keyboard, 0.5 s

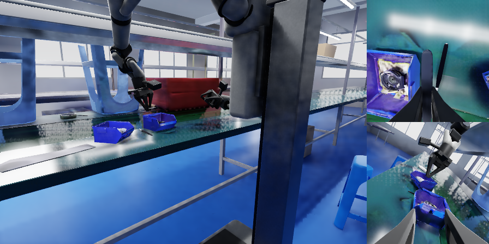R 107 101 1056, -71 -15 -69, -55 -49 67, 32. L -150 126 863, 26 96 6, -66 22 -72, 9. Camera 237, 0 21 98, 100 0 0

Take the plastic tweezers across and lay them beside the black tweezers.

L> a25 f64 s12 k2 e6 j12 x9
